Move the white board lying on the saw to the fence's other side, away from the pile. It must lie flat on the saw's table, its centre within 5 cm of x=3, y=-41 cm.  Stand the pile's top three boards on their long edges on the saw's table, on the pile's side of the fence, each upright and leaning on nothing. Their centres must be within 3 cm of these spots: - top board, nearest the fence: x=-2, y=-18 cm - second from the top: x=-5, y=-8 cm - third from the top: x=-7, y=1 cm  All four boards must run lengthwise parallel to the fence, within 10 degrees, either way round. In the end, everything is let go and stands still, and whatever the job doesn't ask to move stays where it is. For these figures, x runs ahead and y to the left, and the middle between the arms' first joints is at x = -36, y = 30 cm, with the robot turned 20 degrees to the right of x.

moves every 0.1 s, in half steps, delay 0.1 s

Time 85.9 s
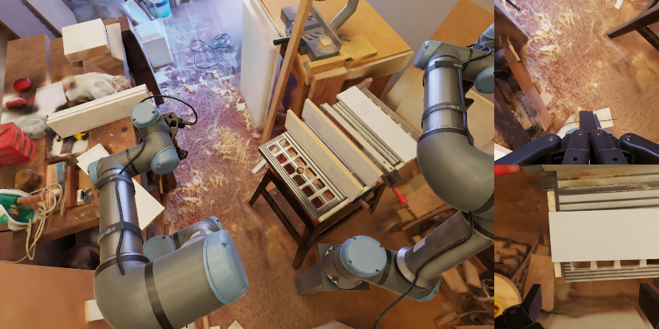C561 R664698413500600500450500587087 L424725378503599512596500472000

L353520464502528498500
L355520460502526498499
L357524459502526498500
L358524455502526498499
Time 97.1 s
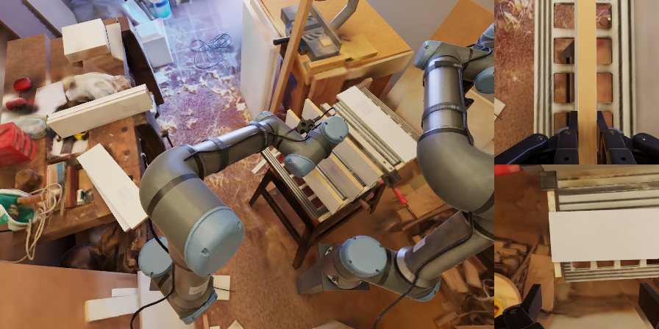C561 R664698413500600500450500587087 L547732382490597524584496554017

L500508500500500502527
L498506500498500502527
L500502500500500500517
hold
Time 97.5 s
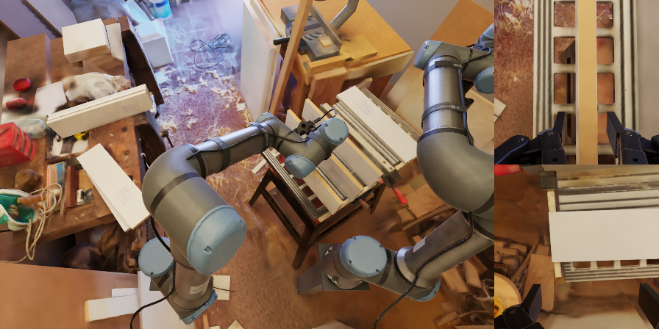C561 R664698413500600500450500587087 L547733382489596524584496554042

hold
hold
hold
L500486500
L500468500
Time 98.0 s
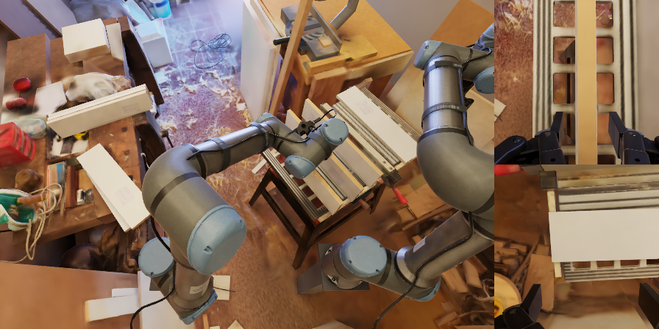C561 R664698413500600500450500587087 L547733381489596524584497554043

L494438503
L487420505498500498500
L458426516494500495511
L433442524493500493511
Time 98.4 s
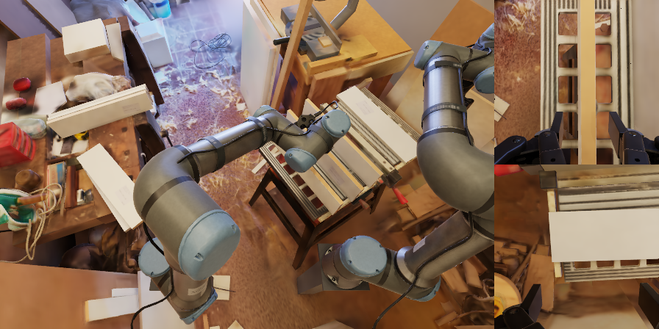C561 R664698413500600500450500587087 L544721382489597522584497554044

L392452534489500491526
L372450538485502489516
L368452540485502489527
L378456537487500491514
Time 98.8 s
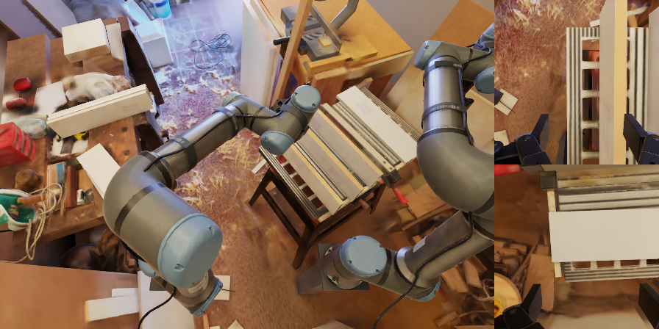C561 R664698413500600500450500587087 L526714388495599515584496554070

L413468526491500493516
L440476519492500495505
L475488508496500498505
L488494503
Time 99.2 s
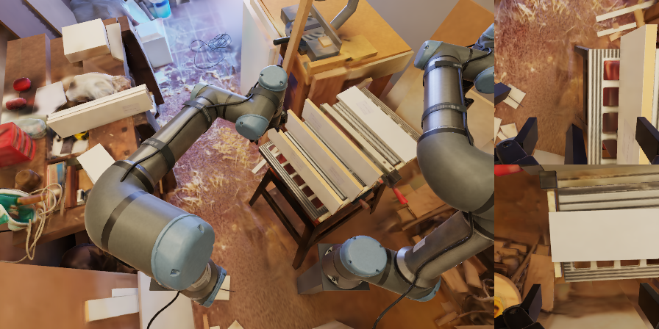C561 R664698413500600500450500587087 L510709393499600508584497554087

L500496502
L500496500
L500496502
L500496500
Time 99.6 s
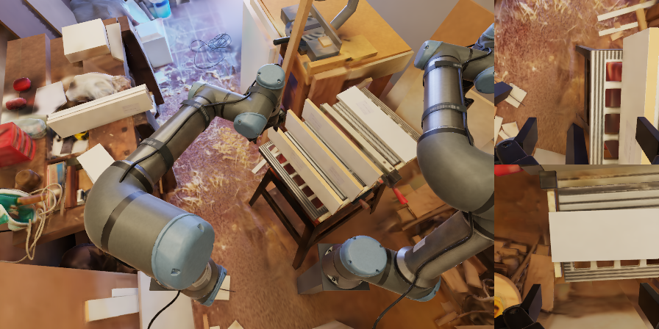C561 R664698413500600500450500587087 L510709393499600508584497554087

hold
hold
hold
hold
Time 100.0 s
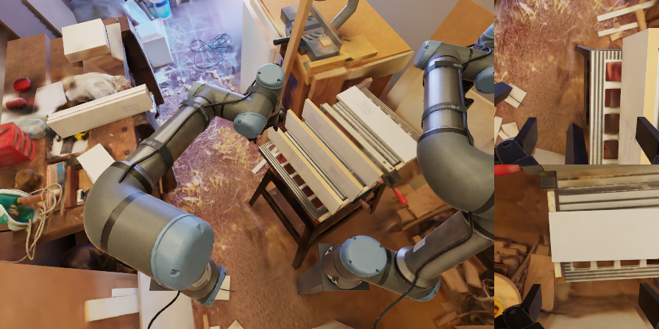C561 R664698413500600500450500587087 L510708393499600508584496554087

hold
hold
hold
hold
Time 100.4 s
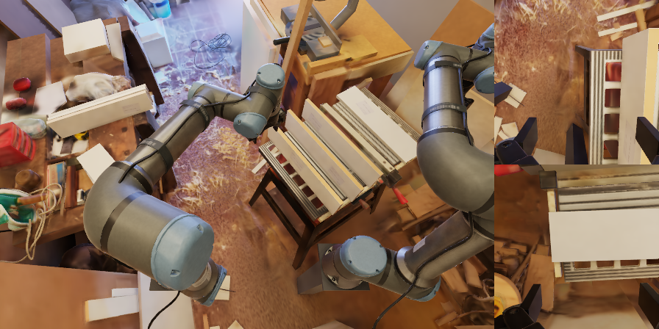C561 R664698413500600500450500587087 L510708393499600508584496554087

done
